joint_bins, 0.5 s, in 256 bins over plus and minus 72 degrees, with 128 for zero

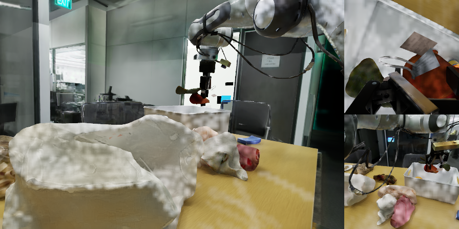R joints -16 32 -16 -65 7 101 -56, 654 -342 228, 6 -6 -100, -42 91 -8, 67. Camera 74 472 254, 69 -71 -12, -71 -70 6

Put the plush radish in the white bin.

124 141 131 126 128 137 121 76
